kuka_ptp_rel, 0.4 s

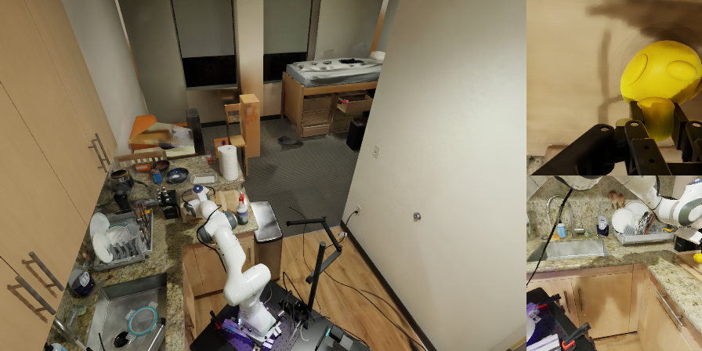R joints -15 50 -11 -73 8 151 5, 795 -347 253, 41 -25 -88, 52 85 0, 26. Camera -483 492 1614, 50 -63 -59, -79 -62 0

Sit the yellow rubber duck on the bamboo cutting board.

PTP_REL {A1 0.40, A2 0.00, A3 -0.53, A4 -0.31, A5 0.91, A6 0.43, A7 -0.64}
GRIP(0.5)
